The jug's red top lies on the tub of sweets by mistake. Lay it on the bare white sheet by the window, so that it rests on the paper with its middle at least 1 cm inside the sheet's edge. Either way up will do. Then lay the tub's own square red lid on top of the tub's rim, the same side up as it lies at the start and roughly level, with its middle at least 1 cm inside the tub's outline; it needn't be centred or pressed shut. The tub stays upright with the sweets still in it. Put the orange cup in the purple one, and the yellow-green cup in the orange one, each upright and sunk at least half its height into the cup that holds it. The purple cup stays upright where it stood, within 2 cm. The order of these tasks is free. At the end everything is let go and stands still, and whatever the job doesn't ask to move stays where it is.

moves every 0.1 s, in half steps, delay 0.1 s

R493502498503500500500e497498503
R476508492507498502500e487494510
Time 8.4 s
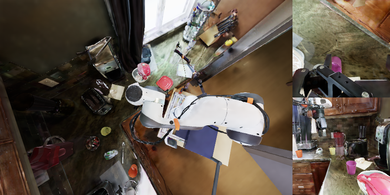C577 R495678283504599511459512409088e610603250

R448516480517496503500e473490520
R413526463527492508500e451484532
R379536433532486514500e429478542
R352544392535480519500e407478544
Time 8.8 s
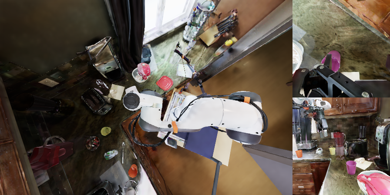C577 R488680280500598520462518409088e607602252

R333552346532472528500e386478539
R329560293527466535500e369484530
R376544339515474524500e396490518
R390552299508470526500e389496505
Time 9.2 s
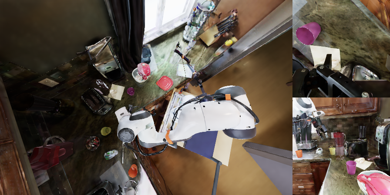C577 R467688257482592534472529408088e595600256

R403560254500460533500e383504492
R427544303499468525500e410504492
R458564248491462525500e400512479
R486574208482456522500e398518464
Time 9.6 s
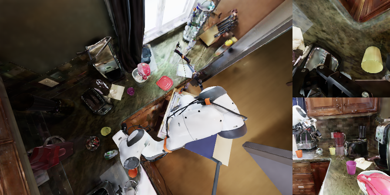C577 R456696224462588530486527405088e581600256

R494556272484466518500e419516469
R530570243480462514500e416522458
R559572233474458511500e419528449
R547554296480468508500e438522460
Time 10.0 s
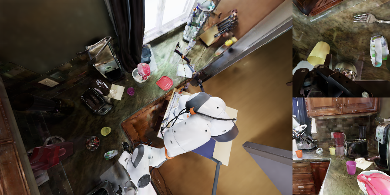C577 R459706185449585513505518402088e571602251

R576560294477468502500e442526453
R585554310477468499500e448528453
R590550324477470499500e453526453
R572538366483478497500e464522462
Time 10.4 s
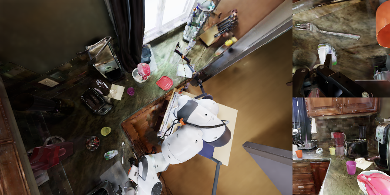C577 R474715154448585493523506403088e563605245

R535522420490488498500e474516475
R504506461494494500500
R488498481
R486496488
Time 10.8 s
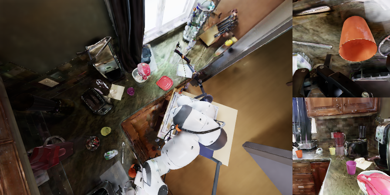C577 R482720143451586486530501405088e560607241

R488496490
R489496491
R490498493
R493500496
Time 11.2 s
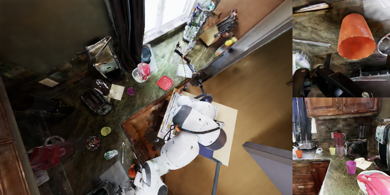C577 R481719142450585485531501405088e560607241

R497502497
hold
hold
hold
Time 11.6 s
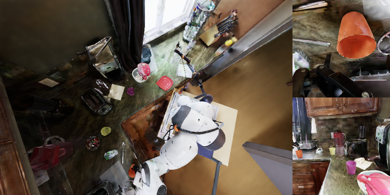C577 R480719141450585484531500405088e559607241

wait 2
R492518497
R486534494
R480546491
R486540491
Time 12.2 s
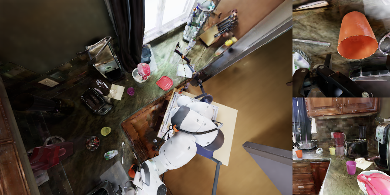C577 R479721141449585484531501405088e558608240

R486534488
R486528488
R486522488
R486520488
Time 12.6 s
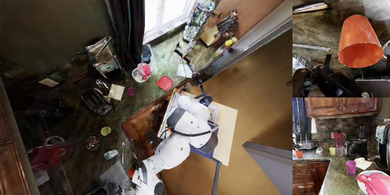C577 R477727141450585484531501405088e553610238

R488518490
R489518488
R490518490
R490516490
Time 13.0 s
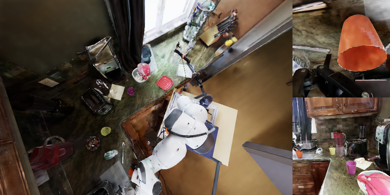C577 R475730140450585484531501405088e551612237

R493512493
R496506493
R497502494
R499498496
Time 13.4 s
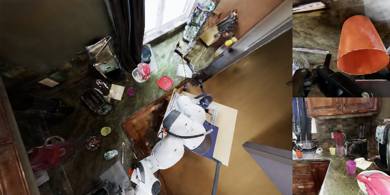C577 R474732140450585484531501405088e549613236

R499498496
hold
hold
hold
hold
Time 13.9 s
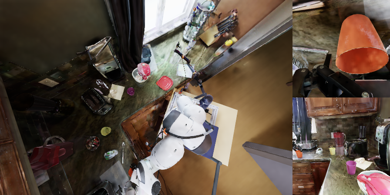C577 R474731139450585484531501405088e549613236

hold
hold
R500500500500500500460
R500500500500500500460
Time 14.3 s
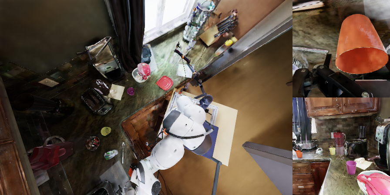C577 R474731139450585484531501405087e549614236

R500500500500500500460
R500500500500500500460
R501462501500500500460
R501426501500500500460
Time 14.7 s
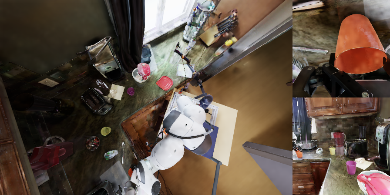C577 R474731139450585484531500405077e550613236

R502394517
R503374538
R503378574
R507392606507500502490
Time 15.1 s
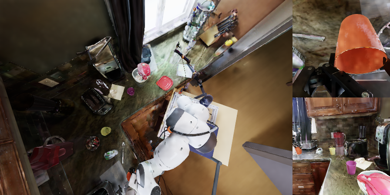C577 R472718137450585481531497405077e554610239

R512408626510500502490
R517416632508500500490
R522444603507498502490
R523468571507498502490
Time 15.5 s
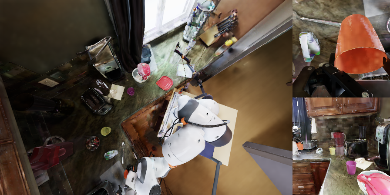C577 R470704150449584483529498404077e566604246

R526492545506496500490
R522504529506496497490
R516506523
R514504520
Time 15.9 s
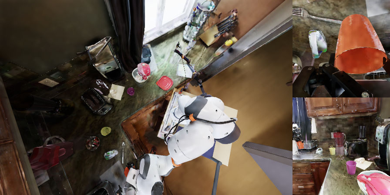C577 R472701154449584483530499405077e572602249

R511500517
R508498514
R505496509
R503498503
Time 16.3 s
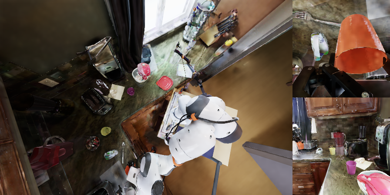C577 R473701157450585484531501405077e573601250

hold
hold
R497502497
R497502497
R497502497
R497502497
R497502497
R497502497
R497502497
R497502497
R497502497
R497502497
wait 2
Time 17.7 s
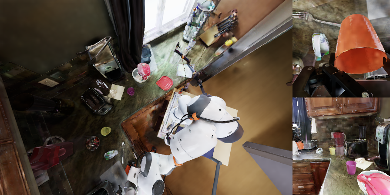C577 R474701157450585484531501405077e574601250

R497498497
hold
hold
hold
hold
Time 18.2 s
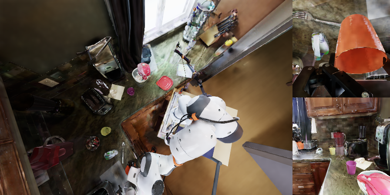C577 R473701157450585484531501405077e574601250

hold
R478502535500510500490e500500506
R417506630501538499490e498498516
R350510773501576499490e499496531
R375508744503568500490e503496527
R370506855506592500490e514494539
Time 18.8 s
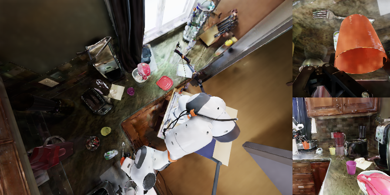C577 R459702177449586494511500401077e572601252

R434500754504568502490e522494526
R449496872504598502490e534490536
R485494773504574502490e537492525
R515492890506602503490e546490534
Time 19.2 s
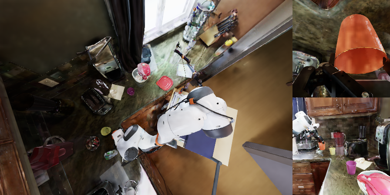C577 R442704225452587516469500405077e571601257

R534490778506576503490e542492521
R578490860506600503490e552492526
R576490747506572503490e545494515
R619490792506586503490e550494516
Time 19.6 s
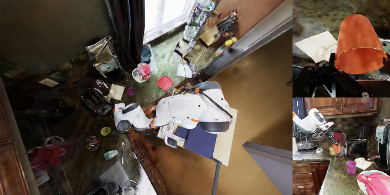C577 R443704276465586536430501429077e573600262

R596490692504560504490e542494507
R621490705504566504490e547494506
R611490659506556503490e542496501
R586492603506538503490e535496497
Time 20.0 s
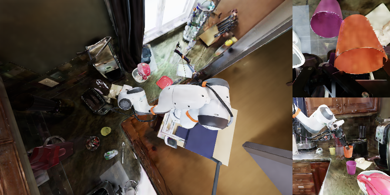C577 R454704309477586545411500454077e576600265

R554492545506520500490
R534492507506510500490
R524492494506506500490
R521492494506504500490
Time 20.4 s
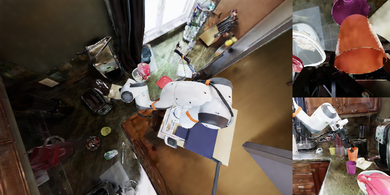C577 R462704322483586549405500468077e578599266

R523492495
R520492495
R516494496
R509496497
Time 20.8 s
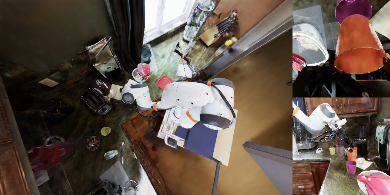C577 R464703322484585551405500469077e580599265

hold
hold
R494504500
R494504500
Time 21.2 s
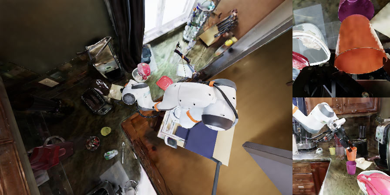C577 R466703321484584551405500469077e582599264

R496502501
R496502501
R496502501
R496502501
R496502501
R496502501
R496502501
R496502501
R494500503
R496498504
R497498503
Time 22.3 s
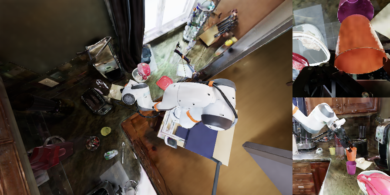C577 R465703321484585551405501469077e581599264

hold
hold
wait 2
R500530497
R499560493
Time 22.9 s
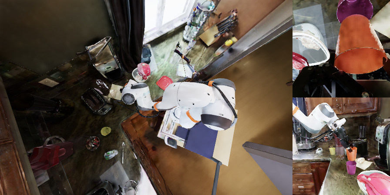C577 R465703321484585551405501469077e580599265

R499562493
R499572490
R496570490
R497564491
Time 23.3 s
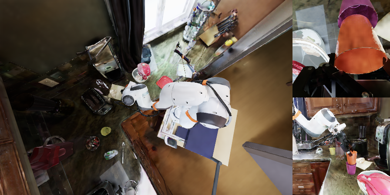C577 R465711321486584552405503470077e576600266

R499546493496498504490
R499540496496498504490
R499532499497498506490
R500530500497498506490
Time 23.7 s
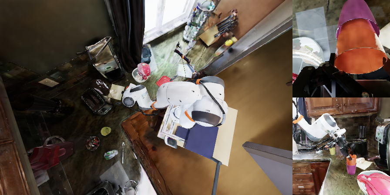C577 R465718321487584552404503471077e571601268

R500530500497498506490
R501528499496496504490
R501528499496496504490
R501526499496498504490
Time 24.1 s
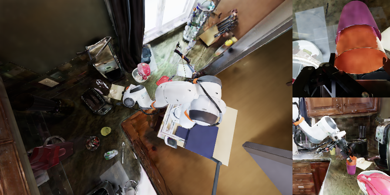C577 R465721321487584552404503471077e569601269

R501526499497498506490
R500520497497498506490
R500514497494498505490
R500508497494498505490
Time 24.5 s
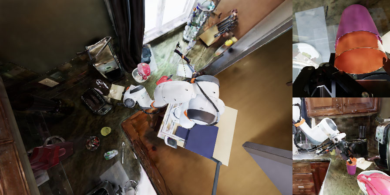C577 R465725321487584553404503471077e567602270

R500504497494498505490
R500504497496498504490
R500504497496496504490
R503504497
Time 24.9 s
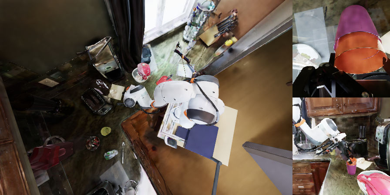C577 R464725321486584552404502470077e567602270

R504504496
R504502496
R503500497
R503496497
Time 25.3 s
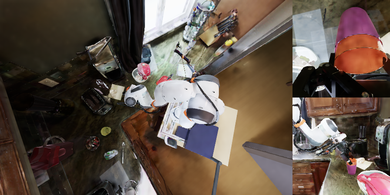C577 R465726321484585550405500470077e567602270

R501496499
R501496501
R501494501
R501496501
R501496501
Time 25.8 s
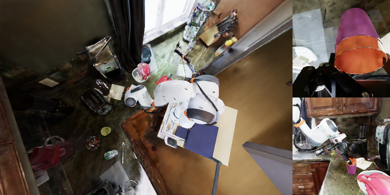C577 R465726320484585550405501469077e567602270

R503496500
hold
hold
hold
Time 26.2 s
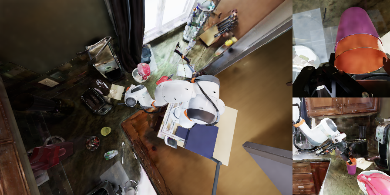C577 R465725320484585551405501469077e568602270

R501500501500502500514
R501500501500502500512
R508464482500502500512
R512430464500502500507
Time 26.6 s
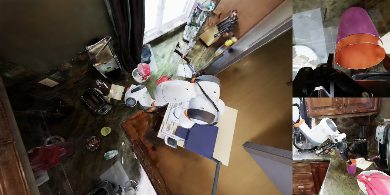C577 R465725320484585551405501469085e569601269

R525396457
R539374457
R565378455
R589390452
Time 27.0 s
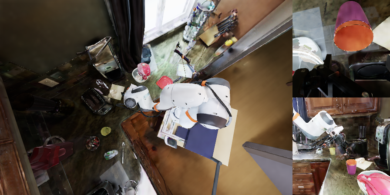C577 R466711316483584551405500469089e579600265

R606404449
R613412445
R586442457
R556468469
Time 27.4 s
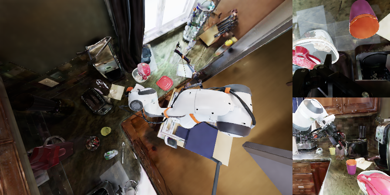C577 R478696311483584552405500469089e598600258

R532494481
R515508486494500497500
R506512489493502496500
R502510490493502496500
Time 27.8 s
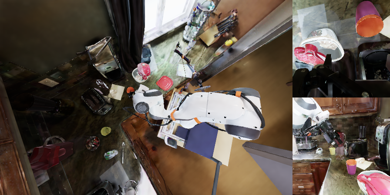C577 R483692309482583553405500469089e607602255

R500506492494502497500
R497502494
R494500497
R494498500
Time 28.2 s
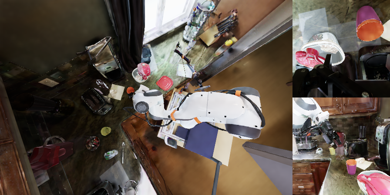C577 R484694308484585551405500469089e607602256

R494498503
R494498503
R496498501
hold
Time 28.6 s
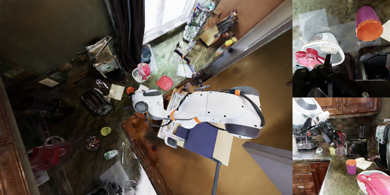C577 R484693308484585550405500470089e607602256

hold
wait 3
R492500494500498500500e494498503
R465498481500492500500e476494512
R423496457500486500500e443488524
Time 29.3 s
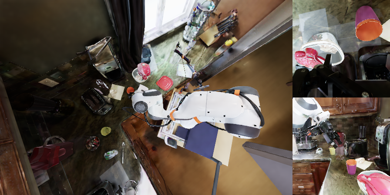C577 R483693308484585550405500470089e606601257

R376500427499480499500e403482537
R333508396497474500500e360482541
R300524367499470499500e322490536
R280542336499468499500e293504519
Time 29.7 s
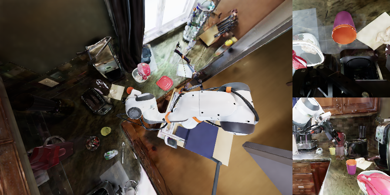C577 R471692298479585548408500460089e599600260

R332540380500480500500e334508508
R330554363501478501500e328524489
R331564338504476504500e327540471
R325576294504470504500e320558449
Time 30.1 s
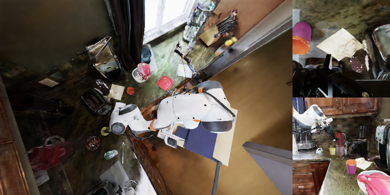C577 R443698272473587542417501444089e572601261

R366562338503478506500e363550456
R378572332504480507500e369562439
R390574340505480509500e382568433
R400574336505480509500e395574426
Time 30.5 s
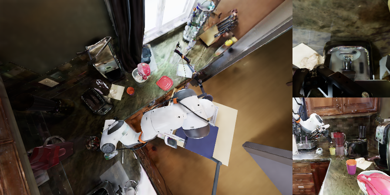C577 R426709242468587538426502433089e552608254

R417568348504482507500e412570429
R435550391503488509500e435556446
R449526446503494509500e460536469
R462504489503498509500
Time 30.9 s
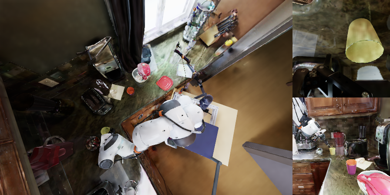C577 R418720219464587535433503426089e541616245

R470490509503502509500
R478486512503502509500
R484488509501502507500
R487492507501500507500
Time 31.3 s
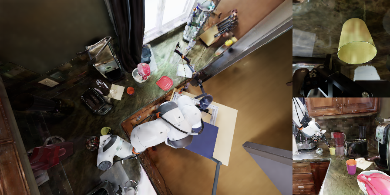C577 R416721218463586536433502426089e538618244

R491494505
R494498503
R496500501
hold
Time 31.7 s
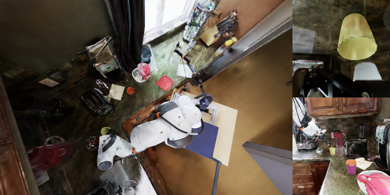C577 R414720219462585537433502426089e538618244

hold
hold
hold
hold
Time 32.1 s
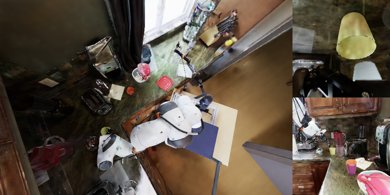C577 R414720219461584536433501426089e538618244

hold
R503502500
hold
hold
